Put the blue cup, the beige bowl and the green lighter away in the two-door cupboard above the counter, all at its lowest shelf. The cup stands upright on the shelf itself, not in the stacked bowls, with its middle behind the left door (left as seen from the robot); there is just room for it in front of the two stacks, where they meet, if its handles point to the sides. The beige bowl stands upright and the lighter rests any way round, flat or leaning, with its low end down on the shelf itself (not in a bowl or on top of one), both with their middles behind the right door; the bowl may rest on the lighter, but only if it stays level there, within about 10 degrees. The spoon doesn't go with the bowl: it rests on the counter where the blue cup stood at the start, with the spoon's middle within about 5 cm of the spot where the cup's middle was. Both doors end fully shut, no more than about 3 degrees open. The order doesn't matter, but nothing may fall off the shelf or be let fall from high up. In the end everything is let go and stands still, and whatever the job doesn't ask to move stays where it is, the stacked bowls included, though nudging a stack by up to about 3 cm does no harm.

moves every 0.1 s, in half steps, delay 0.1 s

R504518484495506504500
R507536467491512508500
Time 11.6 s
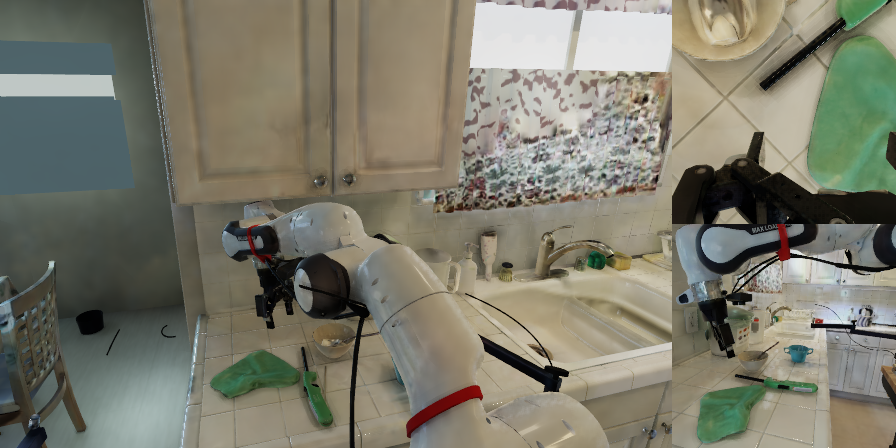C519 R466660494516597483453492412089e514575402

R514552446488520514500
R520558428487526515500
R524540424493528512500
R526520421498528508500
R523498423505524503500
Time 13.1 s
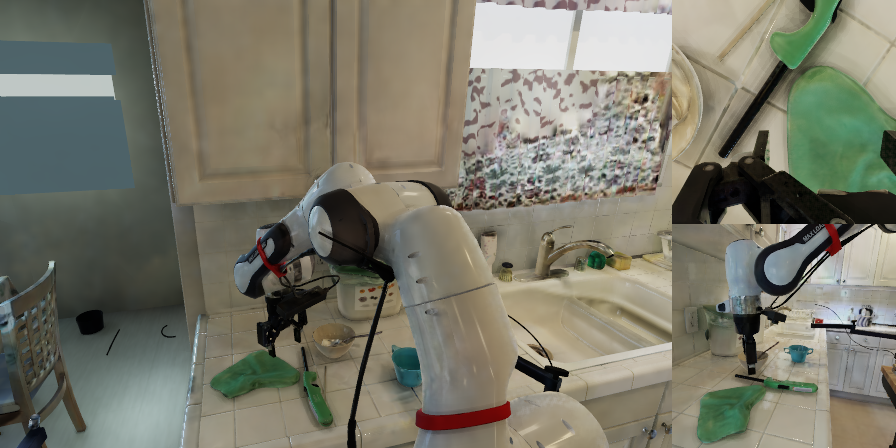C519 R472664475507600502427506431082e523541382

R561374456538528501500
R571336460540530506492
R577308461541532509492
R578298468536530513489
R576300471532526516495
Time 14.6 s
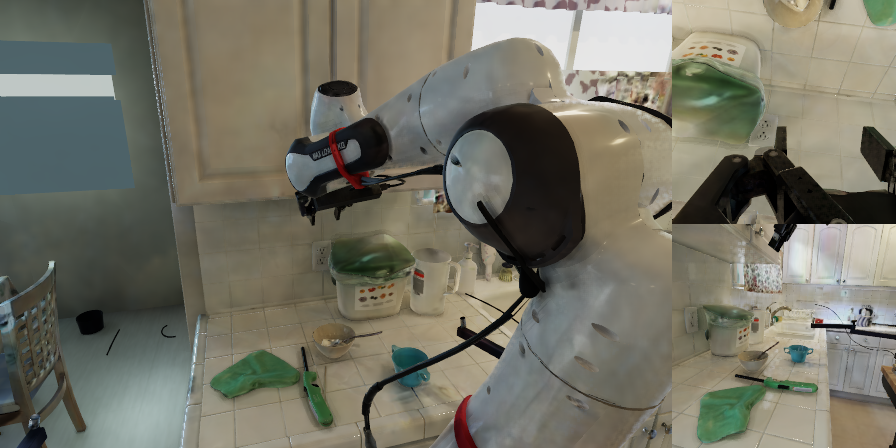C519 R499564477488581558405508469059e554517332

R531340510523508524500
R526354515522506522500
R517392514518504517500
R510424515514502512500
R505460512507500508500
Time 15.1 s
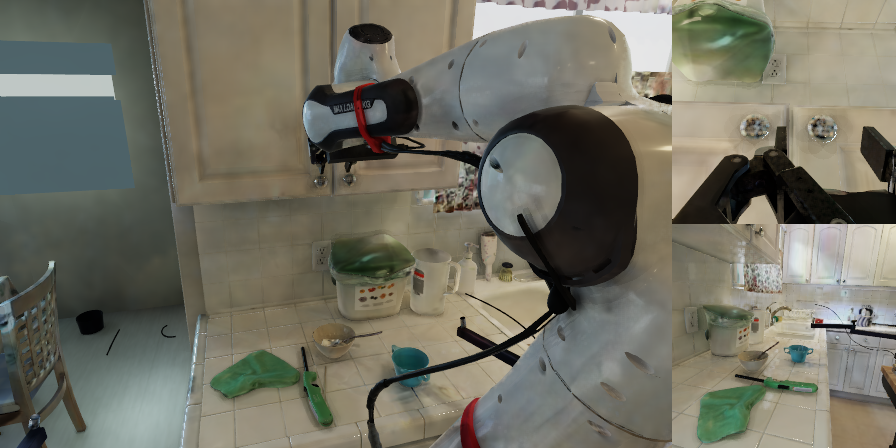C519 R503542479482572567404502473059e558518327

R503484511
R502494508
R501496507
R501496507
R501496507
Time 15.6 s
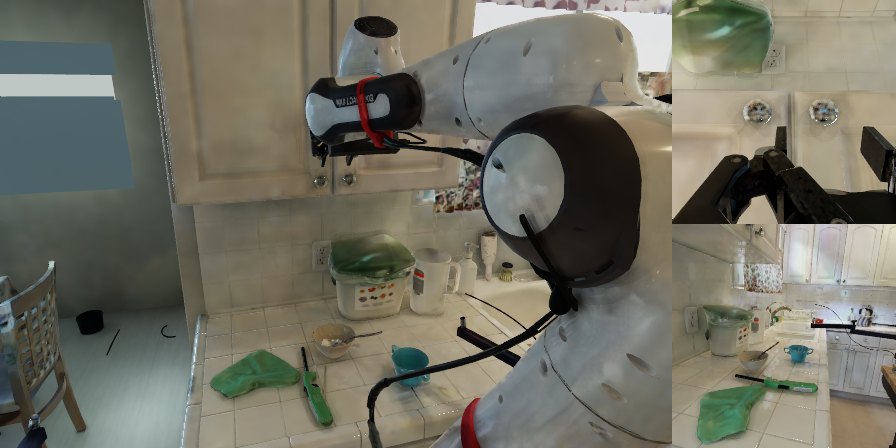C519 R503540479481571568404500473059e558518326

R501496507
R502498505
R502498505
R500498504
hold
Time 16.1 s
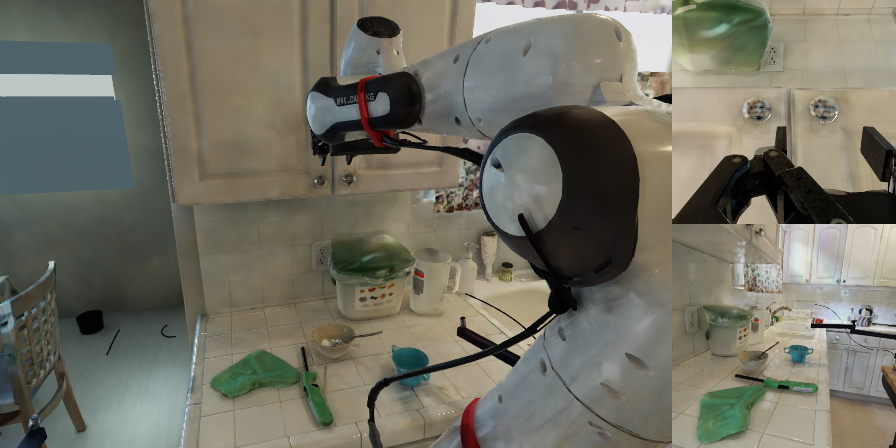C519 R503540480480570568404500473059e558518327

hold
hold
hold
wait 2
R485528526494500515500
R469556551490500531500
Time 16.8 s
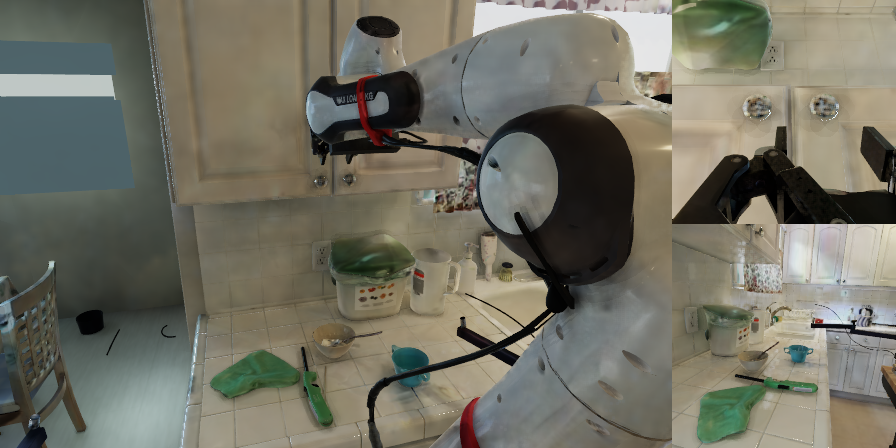C519 R503540480479571568404498473059e557518329

R459582580487500539500
R452598597488502542500
R456582583492502530500
R458558562496500516500
R468522532499498506500
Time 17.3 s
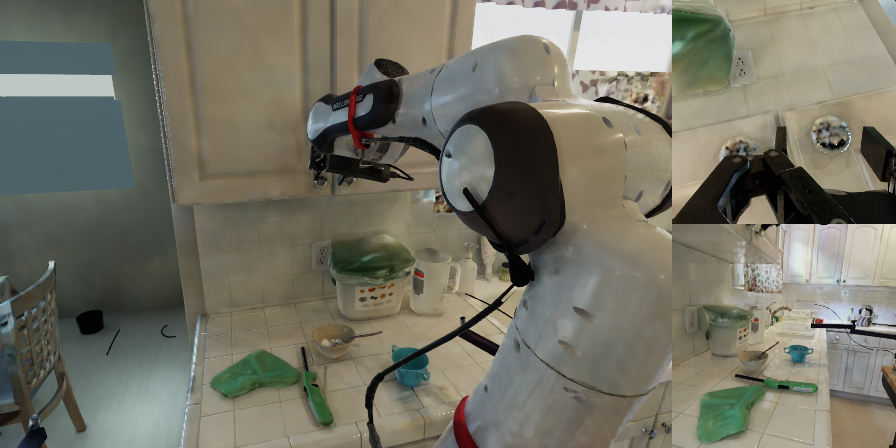C519 R497556495465569563406475475059e553518339

R477498512
R486488501502498501483
R491488495502498501483
R492494493500498500486
R492498493
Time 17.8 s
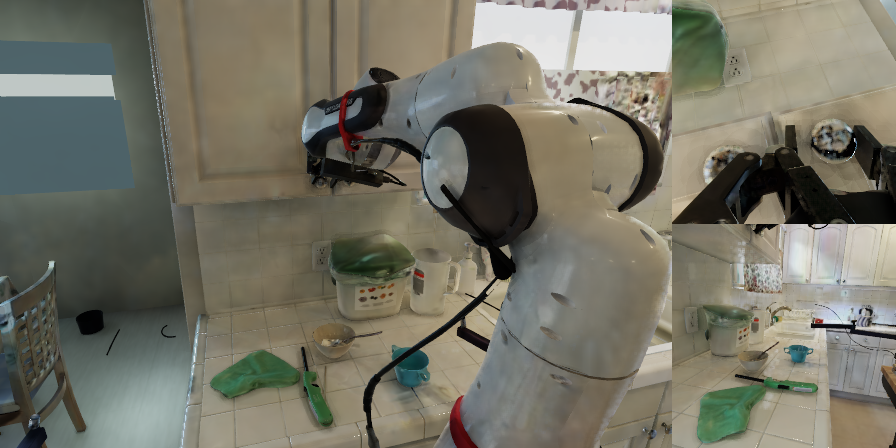C519 R494556497464568563407474474042e551518343

R497500494
R498500495
R499500493
R501500494
R501500494
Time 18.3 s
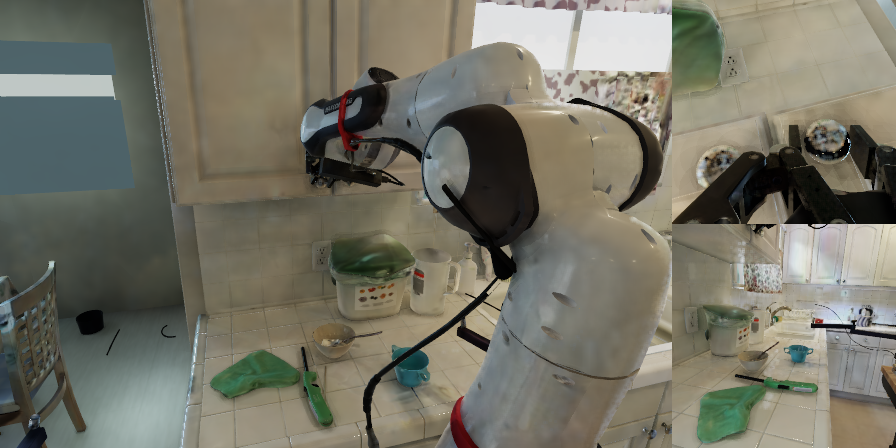C519 R494556497463568563407474474042e551518343

R503500495
R503500495
R503502495500500500491
R502502497500500500491
R502504497500500500492
R502504497
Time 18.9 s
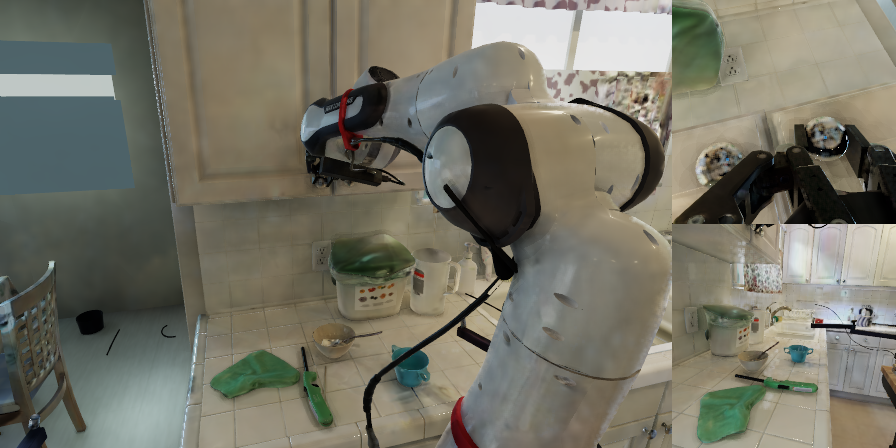C519 R494555497463568563407474474034e551518343

R502504497
R502504497
R502504497
R502504497
R502504497
R502504497
R502504497498500499467
R501504498498500499467
R501504498498500499467
R501504498
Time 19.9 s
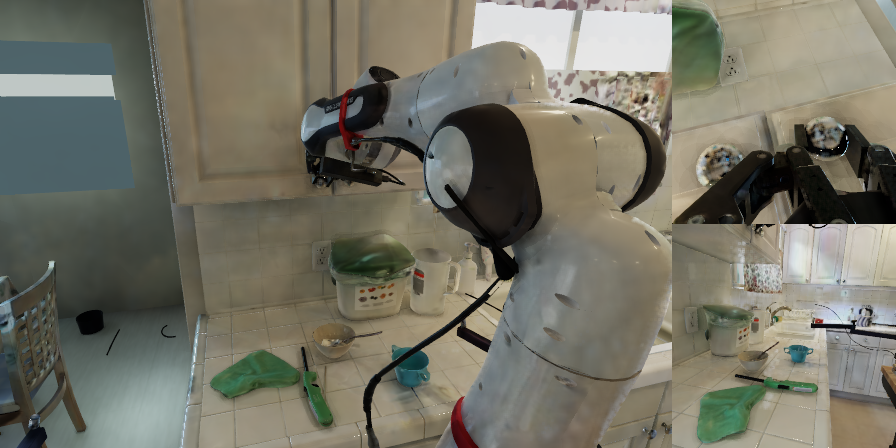C519 R494555496463568563407474473034e552518342

R501504498
R501504498
R501504498
R501504498
R501504498
R505504482498506499490
R508504465498510499490
R513504436499518502490
R517504413499526502490
R517504381501534503490
R514504357502542501490
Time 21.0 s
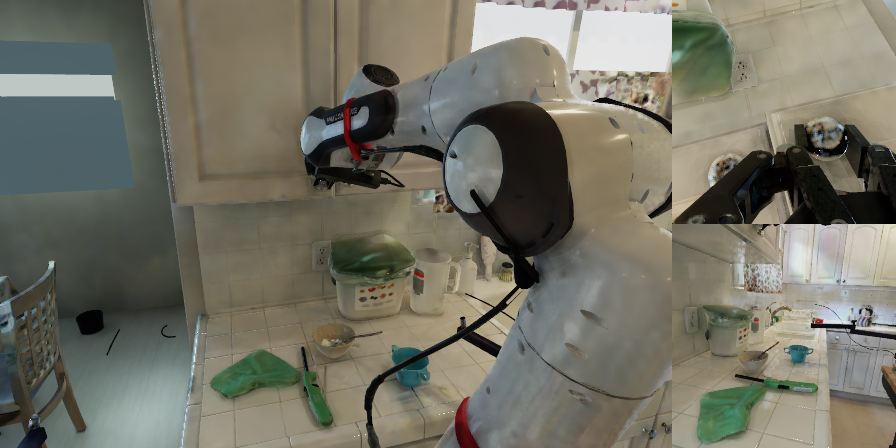C519 R496555485473569567404475487034e554518330

R506504334503548502490
R499502318503552502490
R482502308503556502490
R467500305503560502490
R447498312503562502490
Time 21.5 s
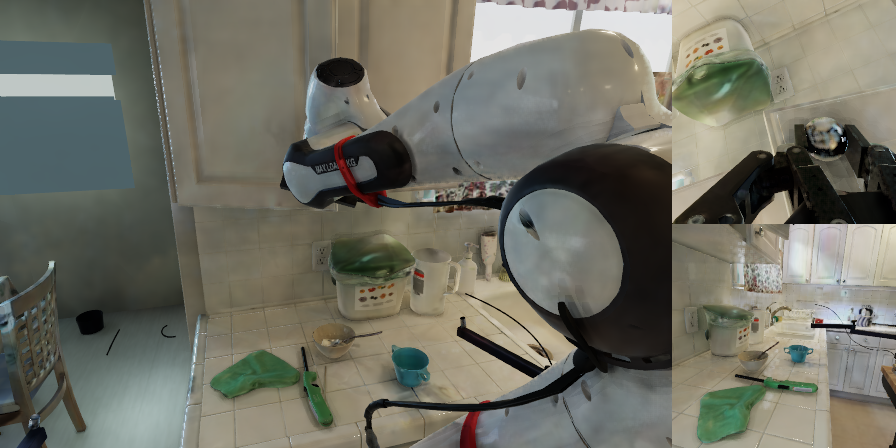C519 R493555455493568573404475514034e554522307

R434498320503562502490
R418496337503560504490
R406496349501560503490
R397496364497560505490
R388496373494560506490
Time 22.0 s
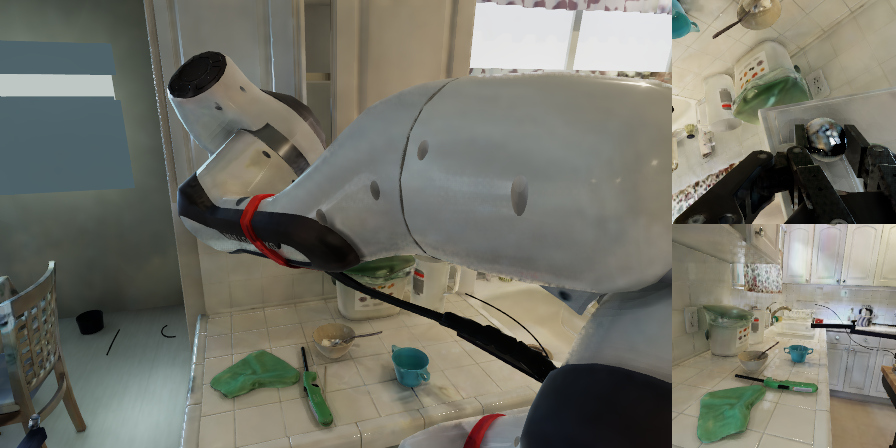C519 R475555423518565574414474544033e545531290

R386496388492558507490
R383496398488556509490
R388494414487550511490
R392492423486546513490
R397492435486540513490
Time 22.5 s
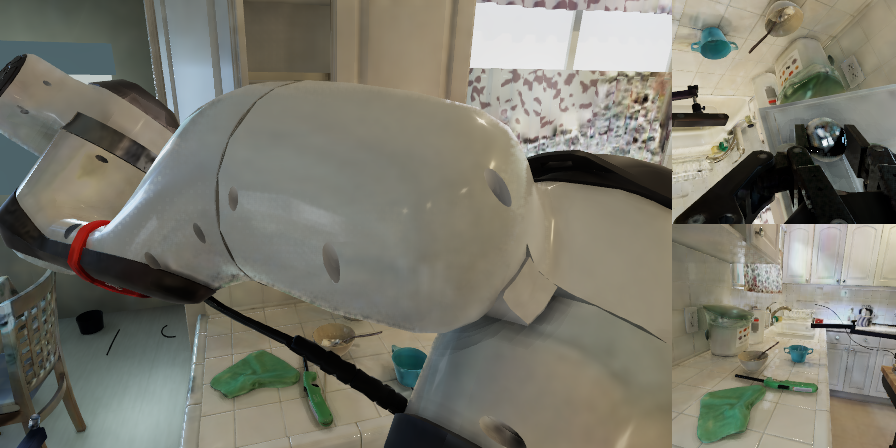C519 R456555407539562568430473566033e527532294

R402494442486536513490
R410496452486532513490
R416498457487528515490
R430500465487520515490
R445500471487516515490
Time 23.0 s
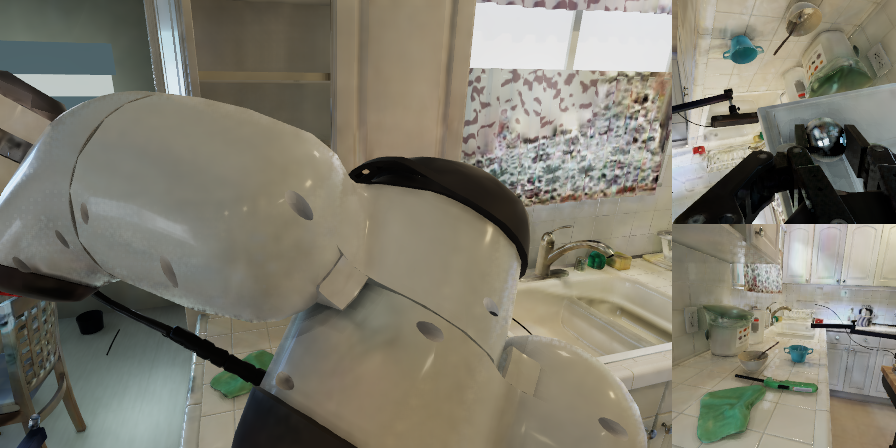C519 R444556401551562560443473577033e511535302

R460502477487510515490
R470502481487506515490
R475502484487504515490
R478502486487504515490
R478502486487504515526
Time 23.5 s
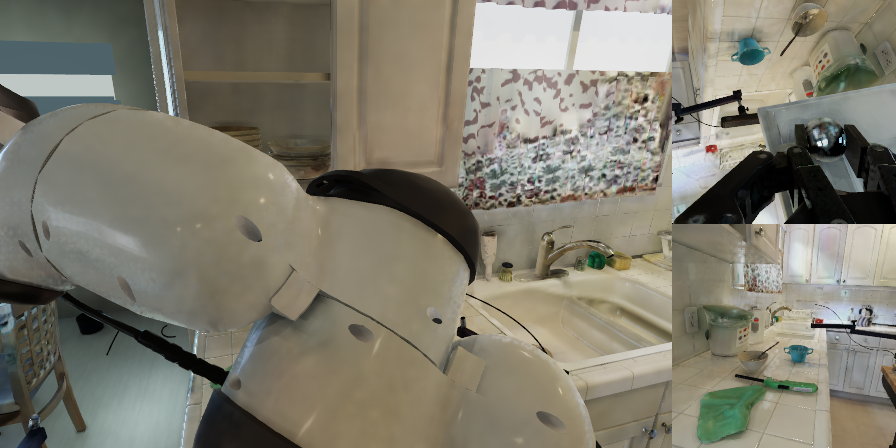C519 R441556400553562558445473579033e506537305

R478502486487502515526
R478502486488502514526
R477496492493498512518
R479490497498494508509
R486490501500494504500
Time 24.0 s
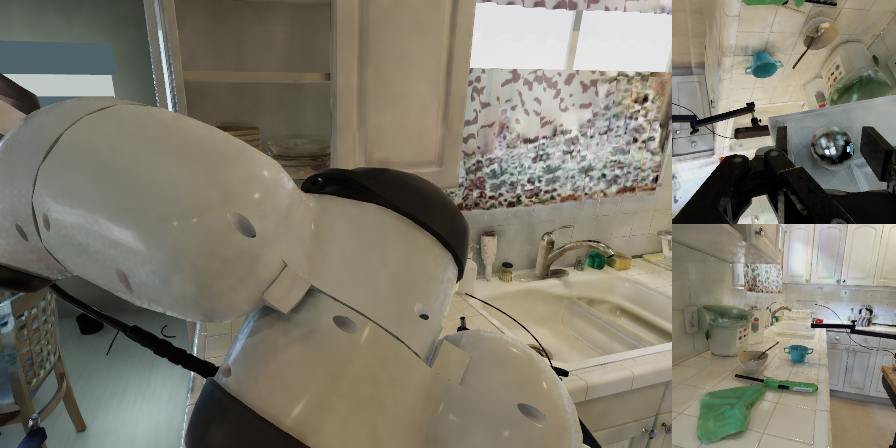C519 R440557398552568553449475582059e505537307

R492494502
R495498504
R499500506
R500500504
R500500504
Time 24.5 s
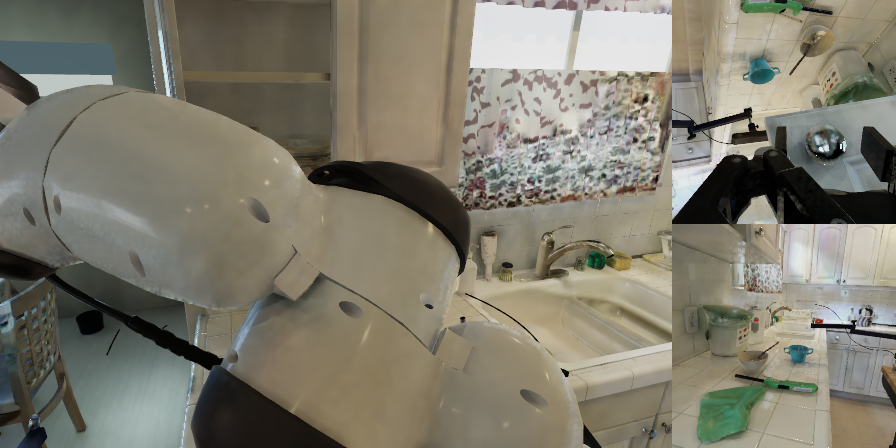C519 R439556397550569553448475582059e506536308

R500500504
R500500504
R502500505
R503500504
R503500504
R503502502
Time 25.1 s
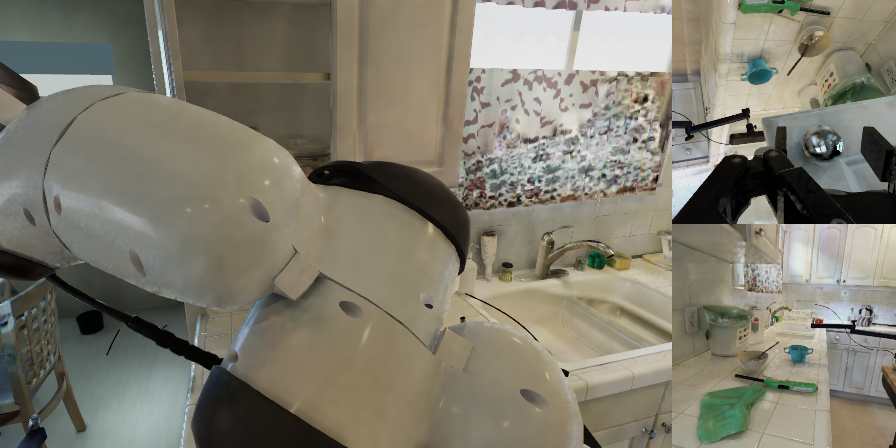C519 R439556398549569553448474581059e506536308

hold
hold
hold
hold
hold
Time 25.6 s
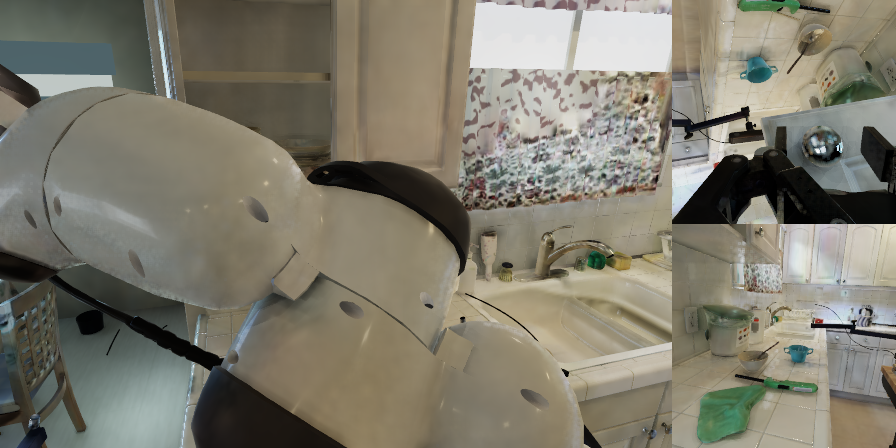C519 R439556398550568554447475581059e506536308

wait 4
R494484490
R486472476502498501500
R486460460504496497500
R488452443506494494500
R508464440506492490500
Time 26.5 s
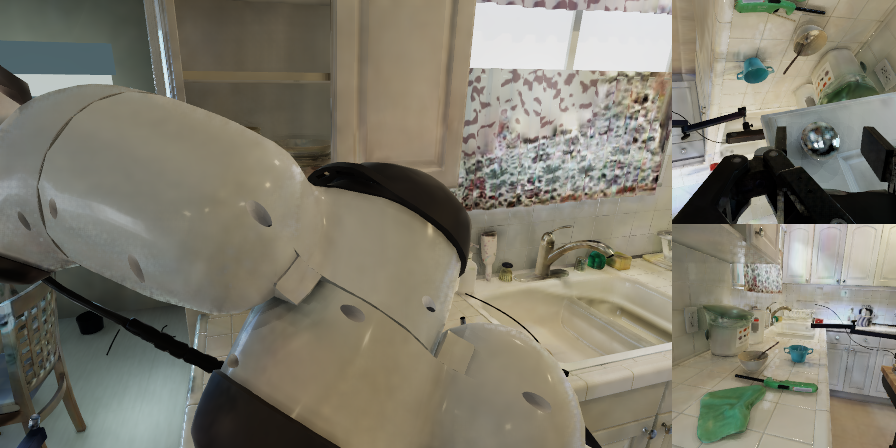C519 R437553395548567556446473579059e507536306

R525476447508488486500
R546492455507486483500
R560508463509484480500
R571522471510482478500
R577530477511480476500
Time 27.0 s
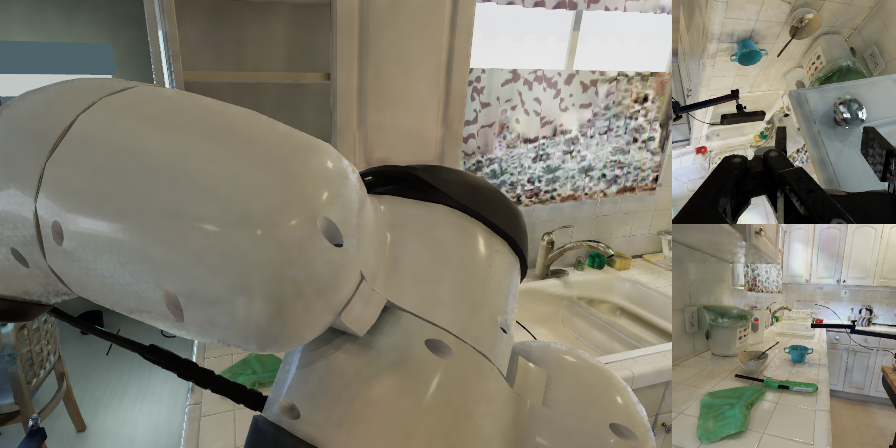C519 R443550385548559564438471573059e517535297

R590538482512478475494
R598540484512478475494
R608548499511480476493
R616552510508482477500
R618558532504488481495
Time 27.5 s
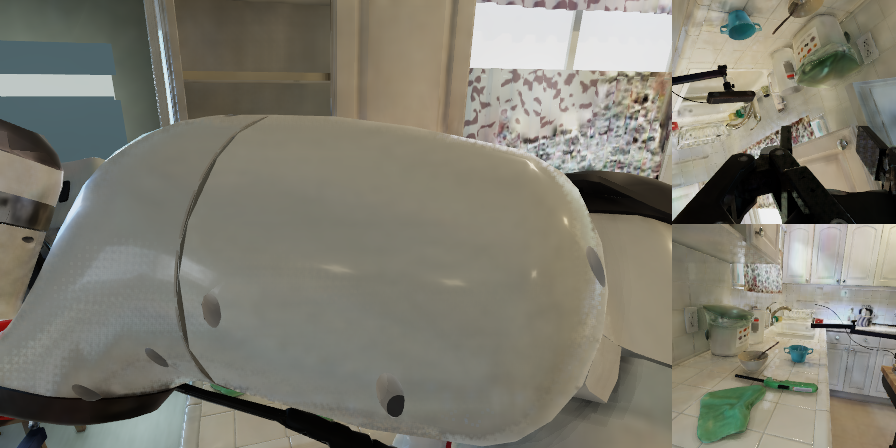C519 R460559383546549574426475563050e537534286

R617562545499492486500
R616566563492494491494
R615570574487496495500
R609570580483498497493
R600570579481500501500
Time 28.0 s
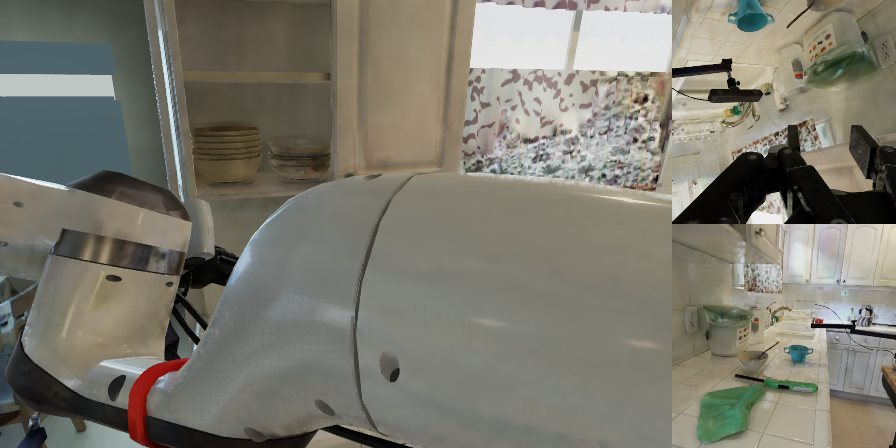C519 R479571394547551572425480563043e548535282

R588564577481500501494
R576556573480500503500
R570552571480502503494
R565550571479502504500
R563552576477504503495
